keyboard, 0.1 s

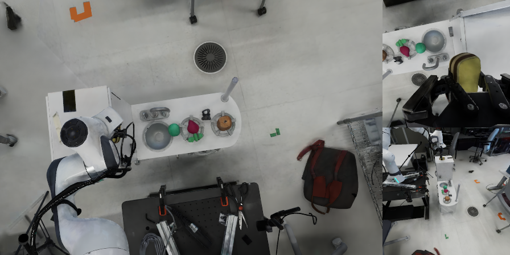R -292 984 80, -2 100 8, -100 -2 2, 43. Camera 1439, -1 99 10, 100 1 0

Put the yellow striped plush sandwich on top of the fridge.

> a13 r1 w2 x40
